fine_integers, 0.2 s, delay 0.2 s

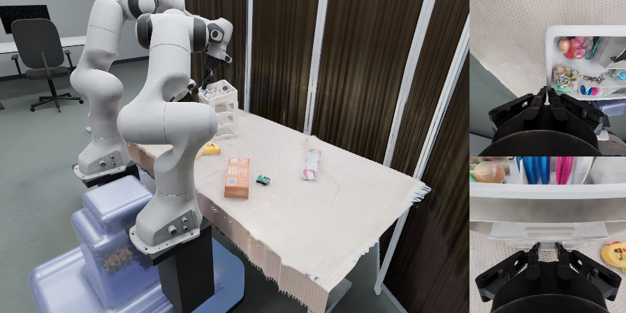R 475 264 87, 51 -22 -83, -40 -92 0, 34. L 561 338 221, -36 15 -92, -40 -92 0, 5. Camera -357 -892 650, 59 64 -49, 73 -68 0
47518,26371,8677,28324,-5971,8690,3376,56115,33774,22081,-29386,6176,6033,503

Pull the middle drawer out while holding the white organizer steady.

48097,26167,8668,28341,-5992,8669,3627,56111,33782,22084,-29382,6188,6039,0
